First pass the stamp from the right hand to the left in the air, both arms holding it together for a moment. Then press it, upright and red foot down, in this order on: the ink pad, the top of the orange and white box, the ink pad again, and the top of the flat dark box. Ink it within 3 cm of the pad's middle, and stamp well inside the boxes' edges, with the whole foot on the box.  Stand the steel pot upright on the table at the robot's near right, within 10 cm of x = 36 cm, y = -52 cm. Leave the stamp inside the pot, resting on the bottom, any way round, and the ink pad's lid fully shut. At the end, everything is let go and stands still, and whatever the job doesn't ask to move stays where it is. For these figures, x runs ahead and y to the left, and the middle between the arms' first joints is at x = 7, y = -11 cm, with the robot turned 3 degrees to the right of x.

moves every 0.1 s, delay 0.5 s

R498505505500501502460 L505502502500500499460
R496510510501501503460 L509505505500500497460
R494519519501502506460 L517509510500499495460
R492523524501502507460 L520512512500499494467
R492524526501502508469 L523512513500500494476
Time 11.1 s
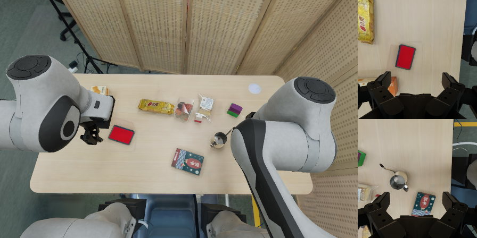C568 R561648288501600498493498400085e552560173 L434644299498600501493500400085e428561181

R491523527502503508479 L522511513500499494485
R491522526502503508489 L522511514499499494494
R491523526502502508500 L522512513499499494500
R491524526502502508500 L523511513500500493500
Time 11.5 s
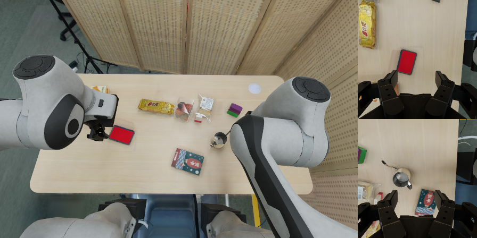C568 R559655294493600499490498400051e553558180 L439647302504600500494501400054e427559184

R491523526502503508500 L522511513500500493500
R491523525501503508500 L522511513500499493500
R491523526502502508500 L522512514500499494500
R492524527502502508500 L523512514500500494500
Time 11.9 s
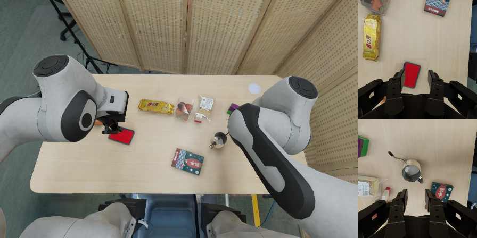C568 R556664304483598502487499401030e556554194 L449652307512599499495500400039e427556192

R492524526502503508500 L522511513500500494500
R491523527502503508500 L522511514500499493500
R491523527502503508500 L522511513500499493500
R491524525502503508500 L522512513500500493500
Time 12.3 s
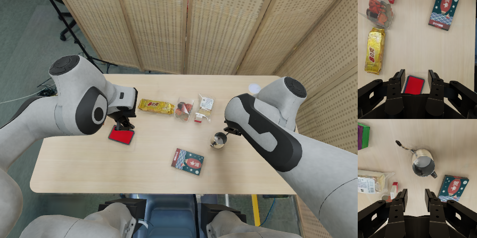C568 R552674314472596505483500402030e557553210 L458657311521598500496500400039e427554201

R491524524502502508500 L521511513500500494500
R494515515502501505500 L513507509500500496500
R493513510501501503500 L511505507500499497500
R493512508501501503500 L511504507500499496500
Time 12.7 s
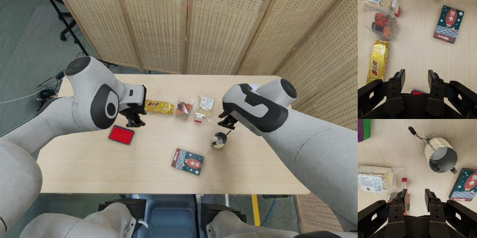C568 R549684325461592509478500402030e556555226 L467661316530595499497500400039e428553209

R493516509501501503500 L513507508500500496500
R496515508 L509507507
R496509506 L507504506500500498500
R495506504 L506502504
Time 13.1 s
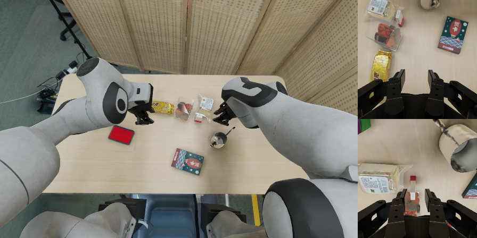C568 R546691331455588511475500403030e555559239 L473665319535593499498500400039e429553217

R496508503 L506503504500500498500
R497508502 L505503504
R497507503 L505502504500500498500
R497506503 L505502504
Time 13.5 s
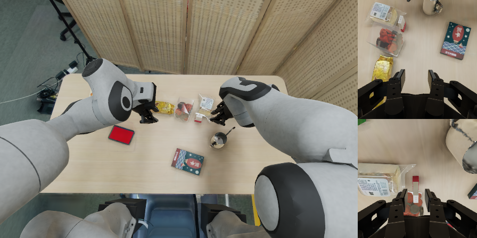C568 R543697334452587512475500403030e554561244 L478667322539592499498500400039e430553221

R497506503 L504502504
R498504502 L503502503
R500501501 L501501502
hold
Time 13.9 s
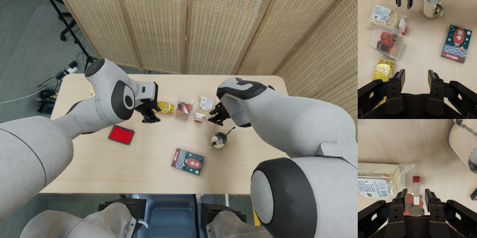C568 R542699334452587512475500403030e553562246 L480668323541591499498500400039e431553222

hold
hold
R497504501
R494508502
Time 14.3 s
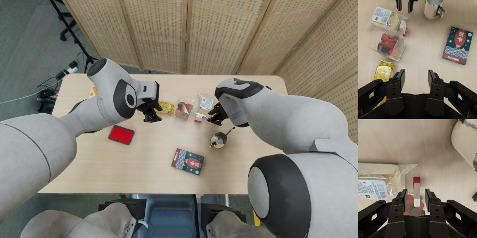C568 R541701335452587512475500403030e553563247 L481668323541591498497499400039e432553224

R490515502500499501500
R488518503
R490518504
R491517504
R492513503
R494510503
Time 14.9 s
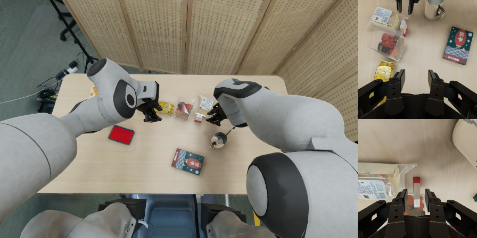C568 R539704335452587512475500403030e552565249 L481669323541591499498500400039e432553224

R497505502500500500470
R499502501500500500470
R500501500500500500474
R500501501500500500484
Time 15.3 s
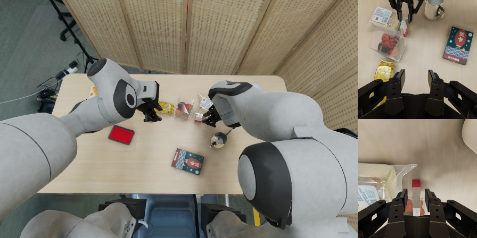C568 R535710336451587512476499403030e551568254 L481669324541591499498500400039e432553224

R500499500500500500486
R500498500500500500486
R500488500500500500486
R500478500
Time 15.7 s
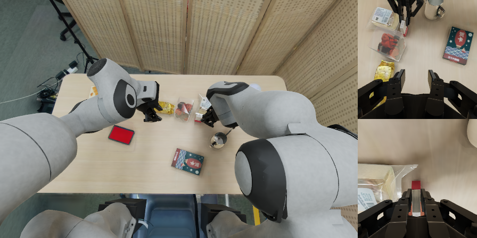C568 R534711336451587512475499403014e551569255 L481669324541591499498500400039e432553224

R500468499
R500466498
R500465498499498499490
R500465498500497499490
R500465497499497500490
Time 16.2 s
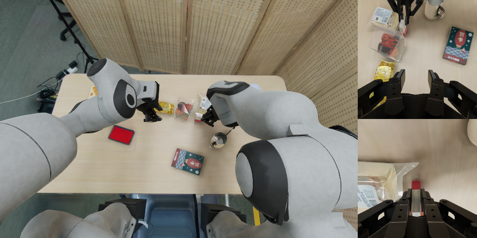C568 R534707337451586512475500403014e551567252 L481669324541591499498500400039e432553224

R500467497499497500490
R495469496499496500490
R489470496500497500490
R479479492499497499490
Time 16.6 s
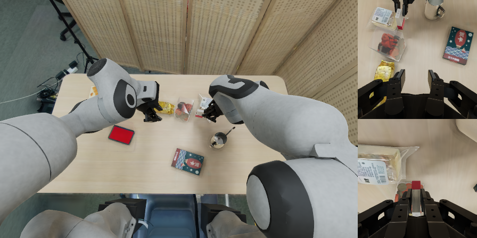C568 R534692337451587512478501403014e552561243 L481669324541591499498500400039e432553224

R474487489499497499490
R469496487499497499490
R469499488500497500490
R468500489500497500490
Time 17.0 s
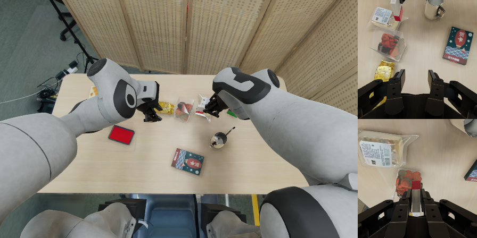C568 R531679336450586509482500402014e553557235 L481669324541591499498500400039e432553224

R467500489500497500490
R469502489500497499490
R469504488500498500490
R471507490500498500490
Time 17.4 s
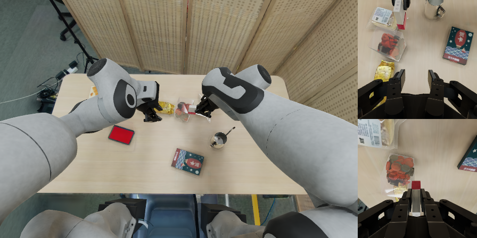C568 R519676332450587506488500401014e551556230 L481669324541591499498500400039e432553224

R476509493500498500490
R482509496
R487509497500499500490
R489508498
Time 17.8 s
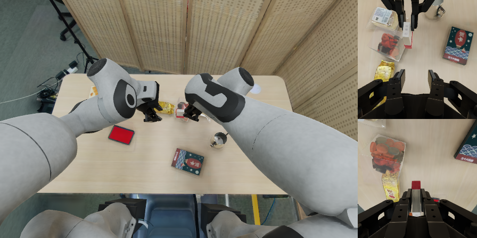C568 R505676327450587503492499400014e549556229 L481669324541591499498500400039e432553224

R491508498501499500490
R493507499
R494505499500499500490
R495505499
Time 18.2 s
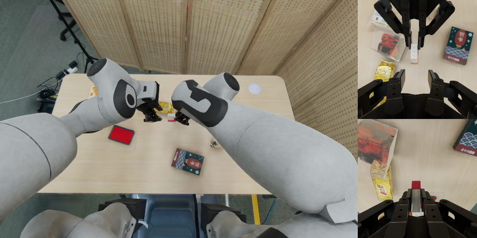C568 R497680325450587502495499400014e547556230 L481669324541591499498500400039e432553224

R495506500
R495506500
R496506500500499500490
R498503500
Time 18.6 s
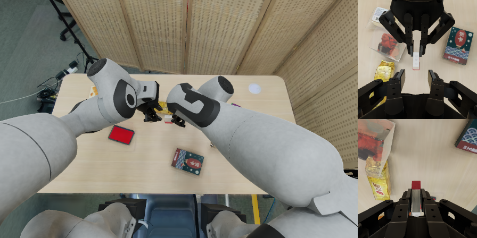C568 R494682324450587502496500400014e545557232 L481669324541591499498500400039e432553224

hold
hold
hold
L502504500
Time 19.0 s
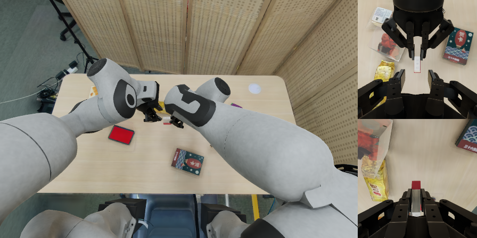C568 R492685323450587501497500400014e545558234 L481669324541591499498500400039e432553224

L504508500
L506515500
L507517499
L505512499
L504509500
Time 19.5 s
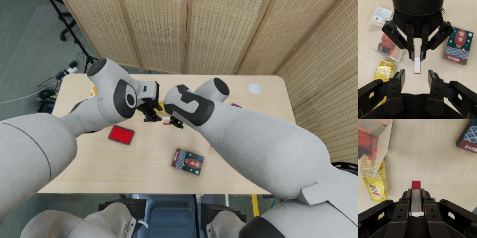C568 R492685323450587501498500400014e544558234 L481669324542591499498500400039e432553225

L503507500
L504510500
L504508500
L503505500
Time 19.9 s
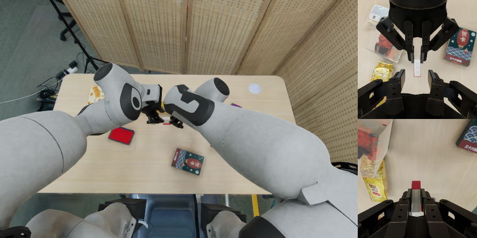C568 R492685323450587501498500400014e544558234 L483675323541591498498499400039e434554228

L503505500
L503506500
L503507500
L502504500
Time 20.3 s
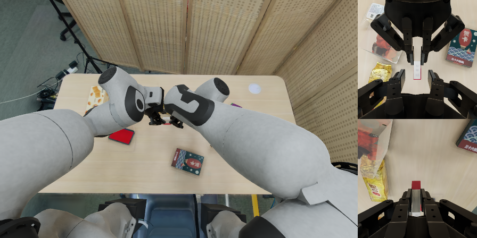C568 R492685323450587501498500400014e544558234 L485678323541591499498499400039e435554231

L501501500500500499460
L501499500500500499460
L500499500500500500464
L499500500500500500473
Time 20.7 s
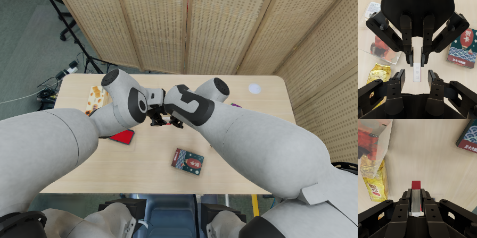C568 R492685323450587501498500400014e544558234 L486681323541591499498499400039e436554232

L499500500500500500482
L499500500500500500487
L499500500500500500487
L499500500500500500487
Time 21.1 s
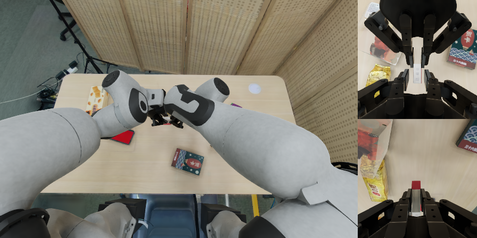C568 R492685323450587501498500400014e544558234 L486681323542591499498500400018e436555233

hold
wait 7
R500500500500500500540
R500500500500500500540
R500500500500500500540
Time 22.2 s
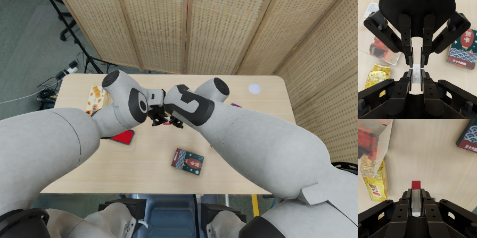C568 R492685324450587501498500400014e544558234 L486681323542591498498499400013e436555233

R501500502501500500540 L502500498
R501500502501500500540 L503500498
R500500501500501500540
R500500500500500500531
R500500500500500500522
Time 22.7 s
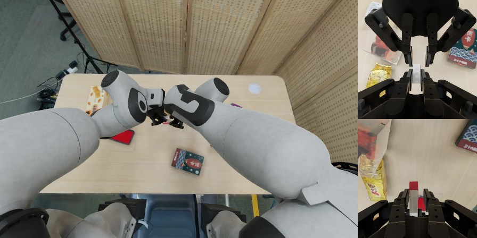C568 R492685323450587500498499400034e545558234 L485681324542591499498500400013e436555233

R500500500500500500513
hold
hold
hold
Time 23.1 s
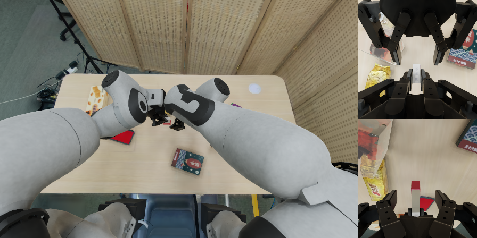C568 R492685323450587501498500400072e545558234 L486681323542591499498500400013e436555233

hold
hold
hold
hold
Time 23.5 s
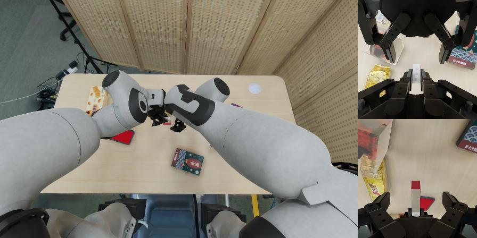C568 R492685323450587501498500400085e545558233 L486681323542591499498499400013e436555233

hold
R501498500
R502496500
R508486500
R514478499
R520472498500498498500 L492500499
R521474497500496496500 L486499498
R525485495501494493500 L473499495
R530493493501493492500 L467498493
R534504490501492491500 L464498492
R533508489502491491500 L465498493
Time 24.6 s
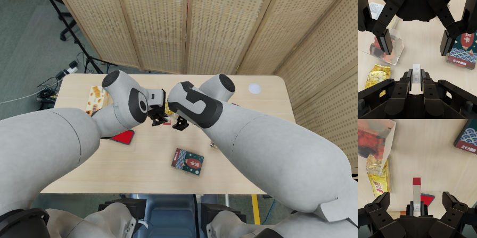C568 R497677324450587501498501400085e547556229 L485681323542591499498499400013e435554232

R532512490502492491500 L466498493
R532513490502492491500 L465498493
R533513490502491491500 L465498493
R533512490502491491500 L466498493
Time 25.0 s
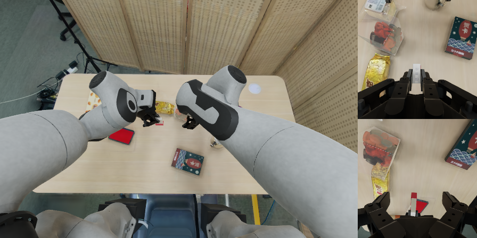C568 R509673321460592498509502400085e550554222 L473681322542591499498499400013e433554229

R533512490503492491500 L465499493
R533512490503492491500 L465499492
R533512490502492491500 L465499493
R533512490502492491500 L466499493
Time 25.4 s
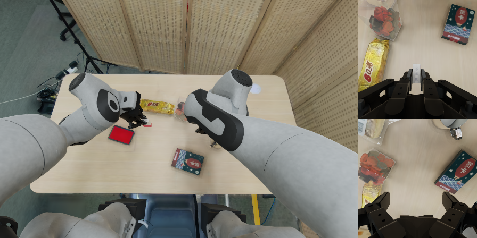C568 R522678317472596497522503402085e552554220 L459680320542591499498499400013e429553226

R532512491502491491500 L467502493
R532513489502491491500 L467504493
R531514491502494493500 L470512494
R530516492502496494500 L473519495
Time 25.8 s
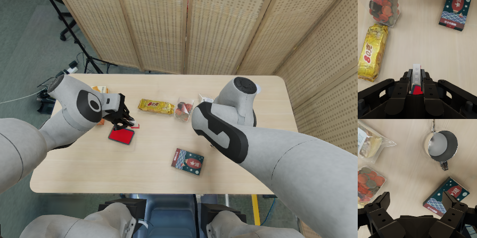C568 R535683312485599497533502406085e553553218 L444680318542591499498499400013e426553224

R521516494501497497500 L481527497
R512515497 L486530500
R504508501 L492530500
R502503501 L494526500
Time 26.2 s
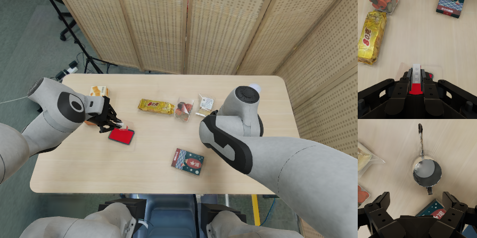C568 R548689308497600499544500410085e554553218 L430682315542591499498500400013e425553225

L497519501
L499510501
L500509501
L500509501
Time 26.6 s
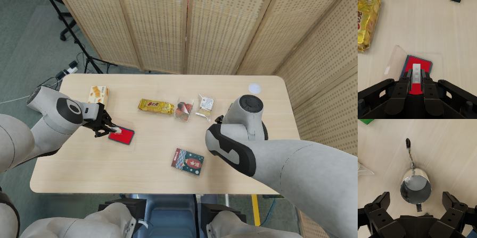C568 R554694306500600500546500411085e555554219 L424694314542591498498499400013e424555234

L499512500
L500510501
L501505501
L500505501
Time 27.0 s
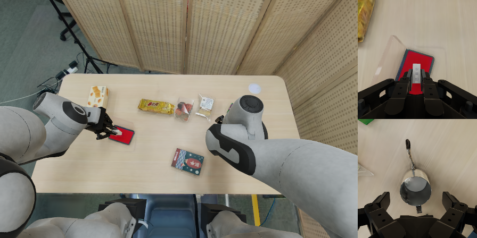C568 R554694306500600500546500411085e555554220 L423699314542591498498499400013e425557241

L500506501
L500507500
L500506500
L500505500
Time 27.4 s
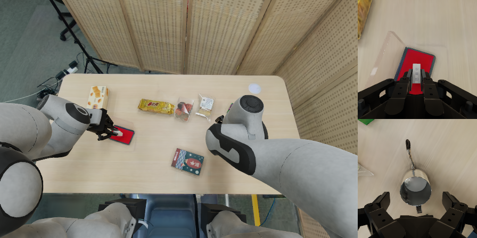C568 R554694306500600500546500411085e555554220 L423703314542591498498499400013e425558244

L500505500
L500505500
L500505500
L500505500
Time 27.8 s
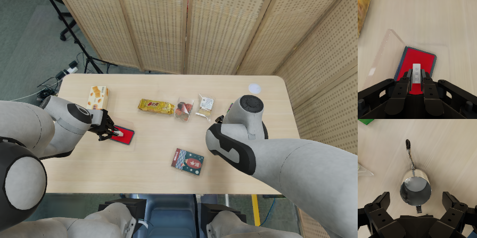C568 R554694306500600500546500411085e555554220 L423705314543590498498499400013e426558246

L500505500
L500505500
L500505499
L500505499
L500505499
L500505499
L500505499
L500505499
L500505499
R499505500 L500498499
R498510500 L500490499
R498516501 L500476499
R498519501 L500465499
R499518501 L499463498
R499517500 L499466498
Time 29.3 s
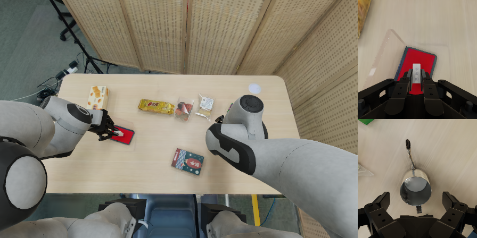C568 R554695306500600500546500411085e555554221 L423705315543590499498499400013e425558244

R500513500 L496469502
R499511500 L491470507
R499506501 L484479515
R499502501 L481487520
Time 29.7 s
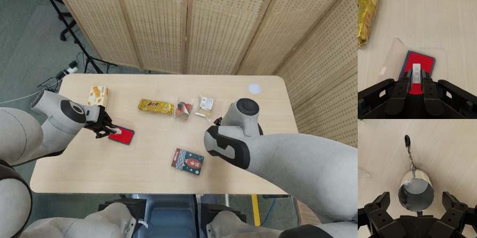C568 R553702306500600499546499411085e554555227 L423693315543591499498500400013e424555235

R500499501500500500460 L478496524
R500500500500500500460 L477499525
R500500499500500500460 L477500526
R500500500500500500460 L478500526
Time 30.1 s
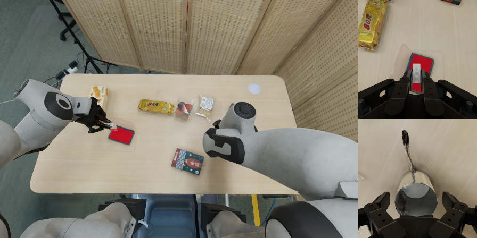C568 R553707306500600500546500411085e554557232 L419681319542591499498500400013e423554230

R500499499500500500460 L477501526
R500498499500500500460 L477502526
R500491499500500500460 L478503526
R500483500 L478504527
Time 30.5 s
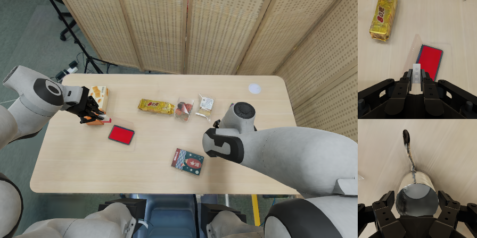C568 R553707307500600500546500411062e554557233 L410680329542591499498499400013e422556238

R500476500 L478505527
R500475499 L477505526
R501480499 L478506526
R501484499 L480507525
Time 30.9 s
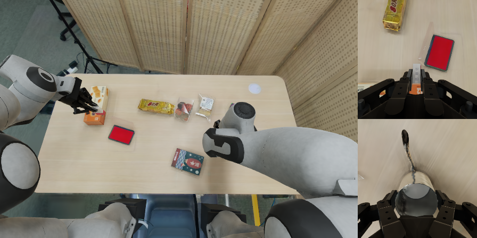C568 R553706306500600500546500411061e554556231 L400681340542591498498499400013e421561250

R501492500 L488505516
R501496500 L492508511
R501498500 L493510509
R501498500 L491513511
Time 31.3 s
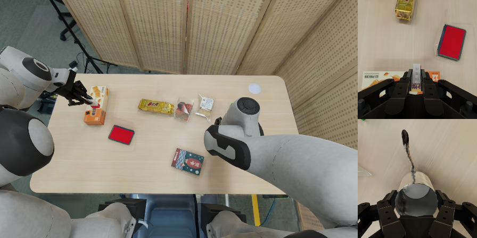C568 R553697307500600500546500411061e554554223 L391684351542591498498499400013e419567261

R501498500 L495508507
L499505503
L500506501
L499510501
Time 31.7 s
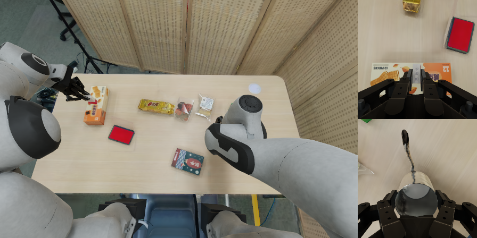C568 R553695306500600500546500411061e555554220 L386687356542591498498499400013e417572267

L499509502
L499504502
L500503501
L500505501
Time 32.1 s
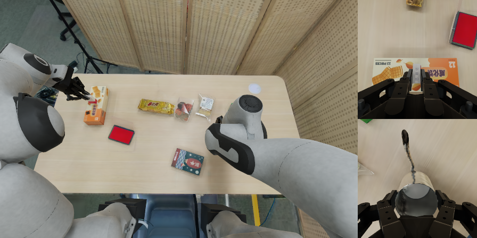C568 R553694306500600500546500411061e555554220 L385691358542591498497499400013e415576271

L500507501
L500505501
L500505501
L500505501
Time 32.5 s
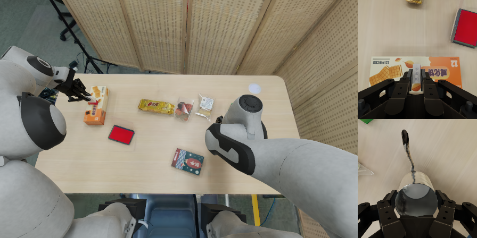C568 R553694306500600500546500411061e555554220 L385693358542591498498499400013e415577272

L500504501
L500504501
L500504501
L500504501
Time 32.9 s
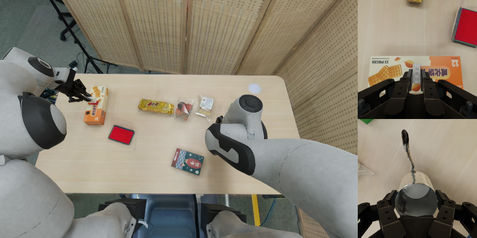C568 R553694306500600500546500411061e555554220 L385694358542591498498499400013e415577272

L500504501
L500504501
L500504501
L500504501
L500504501
L500504501
L500504501
L500504501
R506500496 L501497500
R512501492 L501490500
R522502486 L506479495
R527502483 L510471488
R529503481 L517475479
R528502481 L519484475
R528503482 L522492473
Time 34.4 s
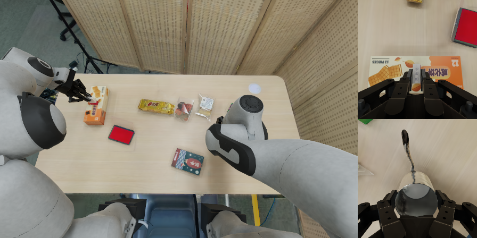C568 R556694305500600499546499411061e555553218 L385694359542591499498500400013e415576271

R529503482 L523492473
R530503481 L523492472
R529502481 L522492472
R529503482 L522494472
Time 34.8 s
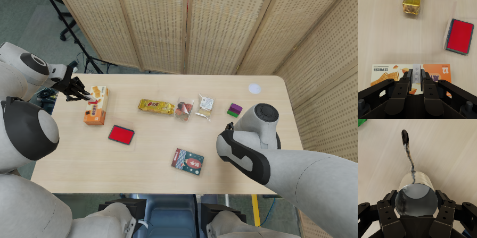C568 R567695297500600499546499411061e557553214 L391684352543590498497499400013e417569263

R528505482 L523495472
R524512485 L524497472
R520517488 L523497472
R511521494 L523499472
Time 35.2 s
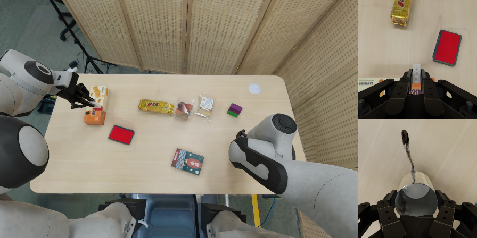C568 R579696289500600499546499411061e559553209 L400682342543590498497499400013e420562252

R506520498 L523500472
R500514501 L522507474
R500510502 L520512476
R501506502 L515522482
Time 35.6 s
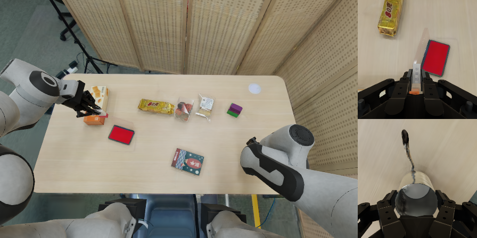C568 R589700282500600500546500411061e561553210 L409680330543590498497499400013e422557241

R501504501 L513526487
R501502501 L508530492
R500502500 L506528495
R500502500 L503520498
